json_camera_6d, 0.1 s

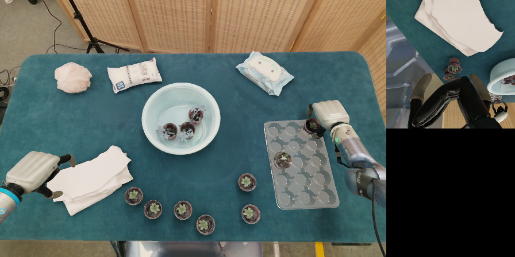R 407 -11 863, -24 38 90, -7 -93 37, 66, tips -22 86 128, -36 141 144, -29 81 87, -42 78 75, -55 82 61. L -346 135 689, 52 45 72, 28 -89 35, 68, tips 33 80 127, 49 138 137, 46 76 89, 53 76 66, 69 76 56. Camera 859, -2 -37 -93
{"right": {"position": [0.407, -0.011, 0.863], "rotation": [-0.969, -0.025, -0.247, -0.070, -0.926, 0.371], "gripper": 0.066, "thumb": [-0.022, 0.086, 0.128], "index": [-0.036, 0.141, 0.144], "middle": [-0.029, 0.081, 0.087], "ring": [-0.042, 0.078, 0.075], "little": [-0.055, 0.082, 0.061]}, "left": {"position": [-0.346, 0.135, 0.689], "rotation": [-0.805, -0.018, 0.593, 0.281, -0.892, 0.354], "gripper": 0.068, "thumb": [0.033, 0.080, 0.127], "index": [0.049, 0.138, 0.137], "middle": [0.046, 0.076, 0.089], "ring": [0.053, 0.076, 0.066], "little": [0.069, 0.076, 0.056]}}

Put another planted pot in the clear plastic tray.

{"right": {"position": [0.407, -0.014, 0.853], "rotation": [-0.968, -0.028, -0.250, -0.069, -0.927, 0.370], "gripper": 0.074, "thumb": [-0.022, 0.087, 0.127], "index": [-0.036, 0.140, 0.144], "middle": [-0.029, 0.081, 0.087], "ring": [-0.042, 0.078, 0.075], "little": [-0.055, 0.082, 0.061]}, "left": {"position": [-0.346, 0.135, 0.689], "rotation": [-0.805, -0.019, 0.594, 0.282, -0.892, 0.353], "gripper": 0.074, "thumb": [0.033, 0.081, 0.127], "index": [0.049, 0.137, 0.137], "middle": [0.046, 0.076, 0.089], "ring": [0.053, 0.076, 0.066], "little": [0.069, 0.076, 0.056]}}
